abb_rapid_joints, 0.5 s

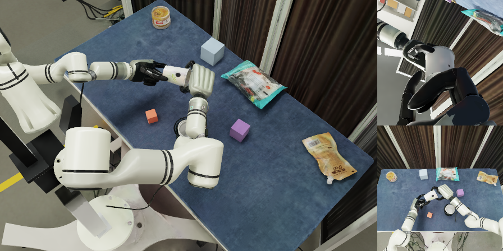R joints 54 -97 16 -69 -84 49 19, 450 26 176, -20 87 -44, 75 43 50, 55, tips -30 91 121, -46 138 136, -44 80 83, -55 83 62, -71 78 52. L joints -4 -128 -56 -114 -166 -58 -141, 422 76 169, 60 -77 22, 75 44 -50, 68, tips 29 84 125, 49 140 139, 49 78 90, 57 81 65, 73 79 54. Camera -39 -554 1080, 35 40 -85, 74 -67 -1
T_ROB_R: MoveAbsJ [53.8,-97.0,16.1,-69.4,-84.0,49.5,19.2], vmax, fine, tool0;
T_ROB_R: g_MoveTo 55.3;
T_ROB_R: Set_thumb [-30.1,91.0,120.9];
T_ROB_R: Set_index [-46.2,137.9,136.2];
T_ROB_R: Set_middle [-44.2,80.2,83.3];
T_ROB_R: Set_ring [-54.9,82.6,62.3];
T_ROB_R: Set_little [-70.8,78.4,51.6];
T_ROB_L: MoveAbsJ [-4.1,-128.1,-56.4,-114.2,-165.5,-58.1,-140.9], vmax, fine, tool0;
T_ROB_L: g_MoveTo 67.5;
T_ROB_L: Set_thumb [29.0,84.2,125.2];
T_ROB_L: Set_index [49.5,140.1,139.3];
T_ROB_L: Set_middle [48.9,78.2,90.1];
T_ROB_L: Set_ring [57.2,80.7,65.4];
T_ROB_L: Set_little [72.9,78.6,53.7];

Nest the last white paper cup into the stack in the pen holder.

T_ROB_R: MoveAbsJ [53.7,-96.4,15.8,-68.8,-84.8,49.6,20.8], vmax, fine, tool0;
T_ROB_R: g_MoveTo 53.4;
T_ROB_L: MoveAbsJ [-1.8,-125.7,-55.6,-116.0,-166.3,-57.3,-140.8], vmax, fine, tool0;
T_ROB_L: g_MoveTo 75.1;
